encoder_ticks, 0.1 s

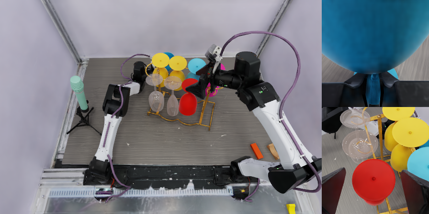R joints 20 69 81 -32 -39 -10, 281 -90 376, 46 85 -26, 87 -48 -5, 86. L joints -16 154 109 37 50 4, 589 5 38, 40 -91 -10, -91 -40 5, 9. Camera -170 25 965, 50 2 -87, -1 -100 -2
2280,2832,2972,1685,1607,1935,86,1868,3805,3284,2470,2622,2093,9

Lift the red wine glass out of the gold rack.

2284,2822,2956,1688,1613,1923,87,1864,3808,3275,2496,2628,2104,0
